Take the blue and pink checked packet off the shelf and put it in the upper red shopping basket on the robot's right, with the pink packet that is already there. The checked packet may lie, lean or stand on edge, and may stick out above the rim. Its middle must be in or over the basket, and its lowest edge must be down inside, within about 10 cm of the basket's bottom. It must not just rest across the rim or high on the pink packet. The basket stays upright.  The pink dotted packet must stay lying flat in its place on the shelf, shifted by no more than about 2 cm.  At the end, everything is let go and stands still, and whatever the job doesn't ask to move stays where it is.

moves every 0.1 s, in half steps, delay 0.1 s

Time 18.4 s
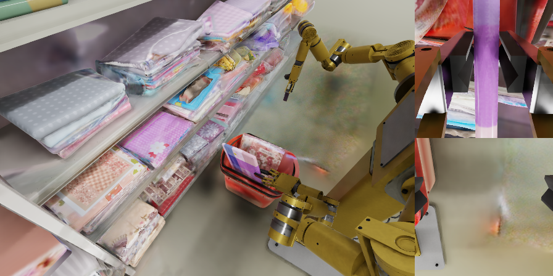C547 R623691511502600501553498585091e671638521 L568740405443549566432517429021e568659321

L501514497
L502512499501500502490e510520482
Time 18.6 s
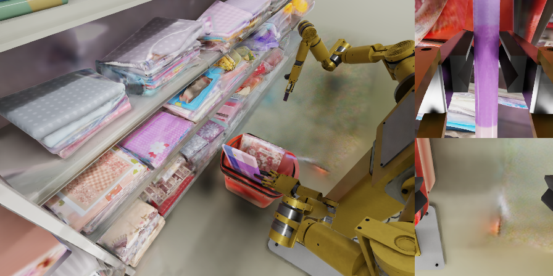C547 R623691511502600501553498585091e671638521 L567742404443549566432517429021e569660320

L502512499e511522479
L503516493
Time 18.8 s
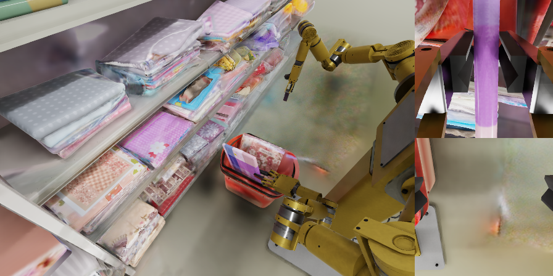C547 R623691511502600501553498585091e671638521 L568742405443547567431517429021e570661319

L502512496
L502510496501500502490
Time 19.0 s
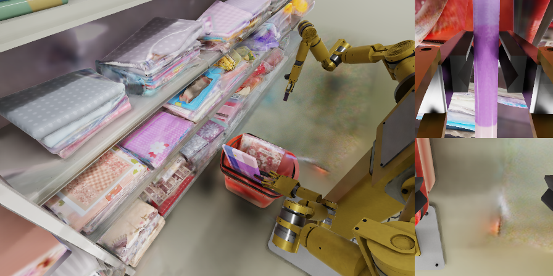C547 R623691511502600501553498585091e671638521 L567743405442547566432517429021e570662318

L501508497
L503508498
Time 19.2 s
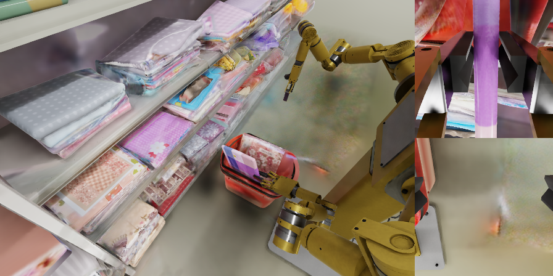C547 R623691511502600501553498585091e671638521 L567744404442547566432517428021e571663318

L503506501e500512486
L502506499e499512484
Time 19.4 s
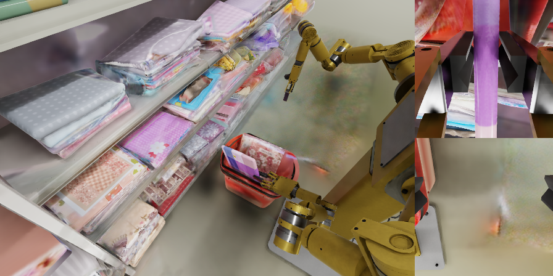C547 R623691511502600501553498585091e671638521 L567744405441546567432516429021e572664317

L501510494
L502508496
